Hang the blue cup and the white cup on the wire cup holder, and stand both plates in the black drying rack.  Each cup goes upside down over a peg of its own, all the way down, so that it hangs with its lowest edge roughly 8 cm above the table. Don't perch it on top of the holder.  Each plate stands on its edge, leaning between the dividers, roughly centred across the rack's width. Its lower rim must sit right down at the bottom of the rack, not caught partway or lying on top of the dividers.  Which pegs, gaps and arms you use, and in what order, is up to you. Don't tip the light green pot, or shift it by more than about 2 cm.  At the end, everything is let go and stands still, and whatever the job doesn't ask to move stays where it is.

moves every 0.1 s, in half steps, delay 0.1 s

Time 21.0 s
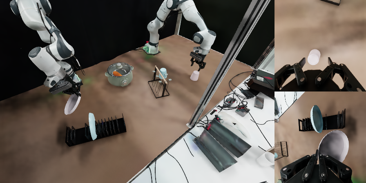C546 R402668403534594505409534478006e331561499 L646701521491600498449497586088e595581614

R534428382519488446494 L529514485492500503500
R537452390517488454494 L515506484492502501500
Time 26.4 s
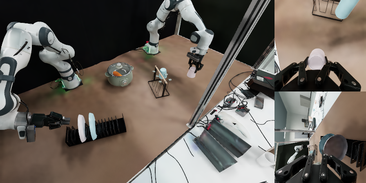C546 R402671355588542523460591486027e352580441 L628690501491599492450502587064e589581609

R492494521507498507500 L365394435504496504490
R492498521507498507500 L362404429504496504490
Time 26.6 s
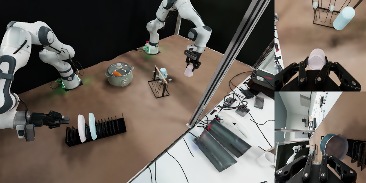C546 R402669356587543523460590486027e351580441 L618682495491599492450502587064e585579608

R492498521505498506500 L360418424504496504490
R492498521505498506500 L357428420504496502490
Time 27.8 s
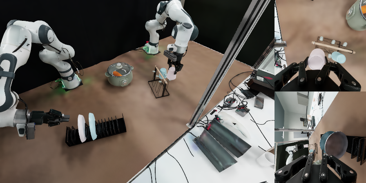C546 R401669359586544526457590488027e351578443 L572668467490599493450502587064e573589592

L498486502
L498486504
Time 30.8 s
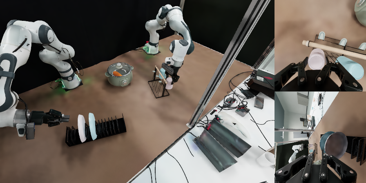C546 R401669358586545525457589488027e351578443 L571695467488599495450498586070e576597587

L504490502
L504472502
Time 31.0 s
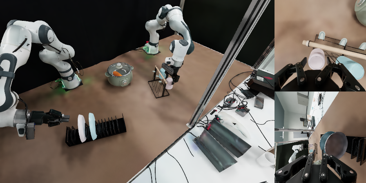C546 R401669358586545525457589488027e351578443 L571695467488599495450498586080e576597587

L504442502
L504414504
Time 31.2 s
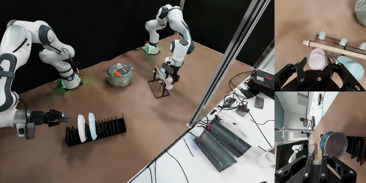C546 R401669358586545525457589488027e351578443 L571694467488599495449498586080e576597587

L503390506
L499376510
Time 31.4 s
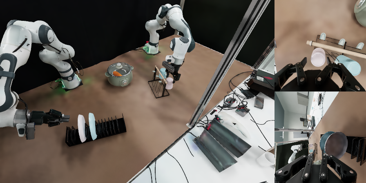C546 R401669358586545525457589488027e351578443 L572688466490599494449500586080e576595588

L493382511
L491394509
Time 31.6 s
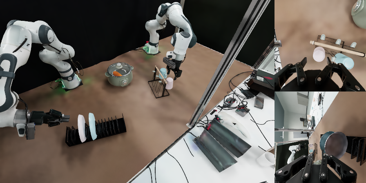C546 R401669358586545525457589488027e351578443 L573679466491599493449501586080e575592590

L489422509
L489446507503498506500
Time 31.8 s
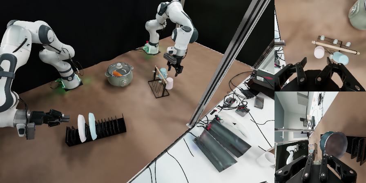C546 R401669358586545525457589488027e351578443 L573671467492599493449502586080e574590591

L486472505503498506500
L486488505503498506500
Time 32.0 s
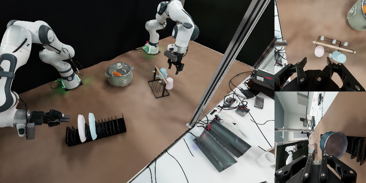C546 R401669358586545525457589488027e351578443 L573667467492599493449502586080e574590591

L486494505503500506500
L486496505503500506500
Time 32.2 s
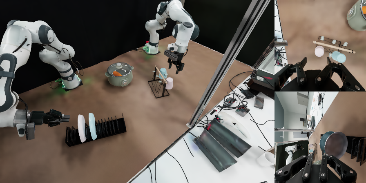C546 R401669358586545525457589488027e351578443 L573666467492599493449502586080e574590592

L486496505
L486496505
L490494503
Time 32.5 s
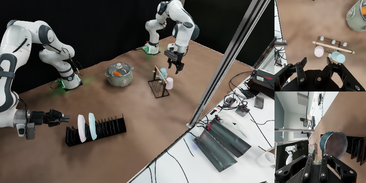C546 R401669358586545525457589488027e351578443 L573666467490599493449501586080e574590592

L494496501
L496496500
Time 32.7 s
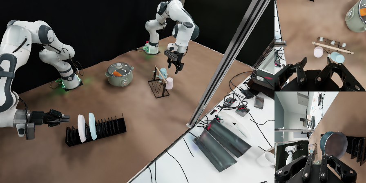C546 R401669358586545525457589488027e351579443 L572666467489599494448500586080e574590592

hold
hold
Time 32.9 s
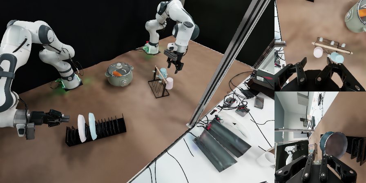C546 R401669358586545525457589488027e351579443 L571666467489599494448499586080e574590591

hold
L504502500
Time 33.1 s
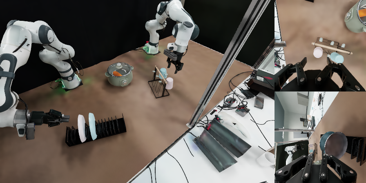C546 R401669358586545525457589488027e351579443 L571666467489599494448499586080e573590591

hold
hold
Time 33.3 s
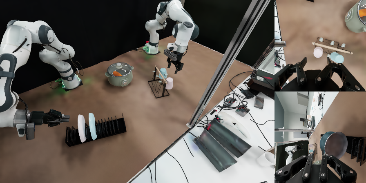C546 R401669358586545525457589488027e351579443 L571666467489599494448499586080e573590591

hold
hold
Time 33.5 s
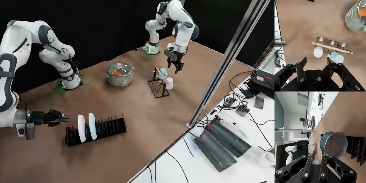C546 R401669358586545525457589488027e351579443 L571666467489599494448499586080e573590591

hold
hold
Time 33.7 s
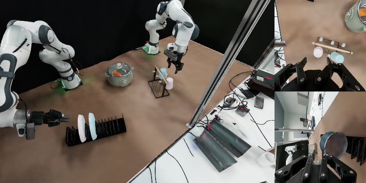C546 R401669358586545525457589488027e351579443 L571666467489599494449499586080e573590591

hold
hold
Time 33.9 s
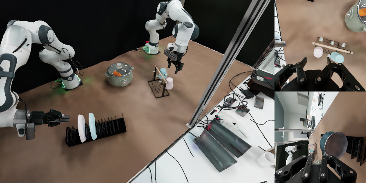C546 R401669358586545525457589488027e351579443 L571666467489599494449499586080e573590591

hold
hold
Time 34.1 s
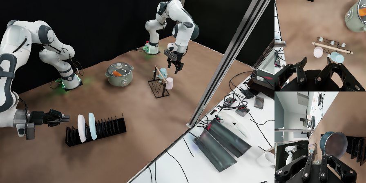C546 R401669358586545525457589488027e351579443 L571666467489599494449499586080e573590591

hold
hold
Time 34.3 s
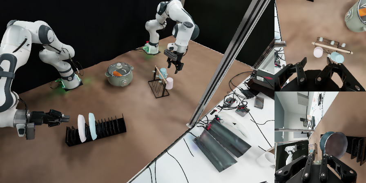C546 R401669358586545525457589488027e351579443 L571666467489599494449499586080e573590591

hold
hold
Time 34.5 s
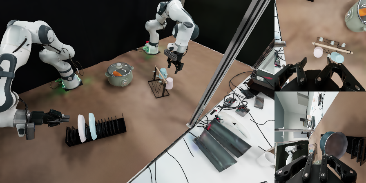C546 R401669358586545525457589488027e351579443 L571666467489599494449499586080e573590591

done
